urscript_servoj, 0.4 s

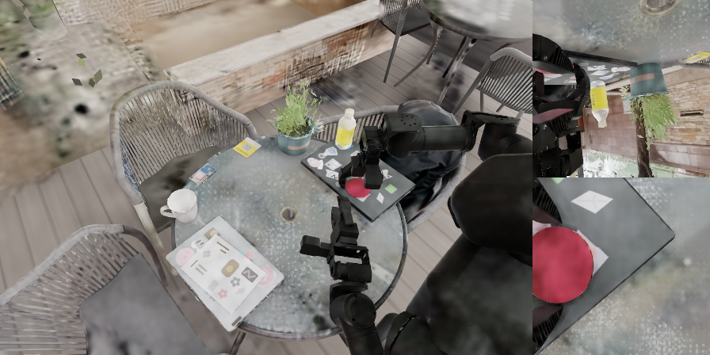R joints -54 -56 64 -108 23 1 90, 414 -233 18, -3 -1 -100, 71 70 -3, 94. L joints 16 12 -24 -130 88 21 23, 381 -67 121, 70 -70 -14, -1 -21 98, 45. Camera 110 482 943, 47 -43 -77, -68 -74 0
servoj([-0.9456, -0.9835, 1.1190, -1.8808, 0.3963, 0.0262, 1.5751]) # right
rq_move(2) # right
servoj([0.2786, 0.2172, -0.4198, -2.2739, 1.5439, 0.3659, 0.4031]) # left
rq_move(134) # left

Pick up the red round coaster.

servoj([-0.9461, -0.9857, 1.1162, -1.8909, 0.3978, 0.0327, 1.5791]) # right
rq_move(77) # right
rq_move(135) # left
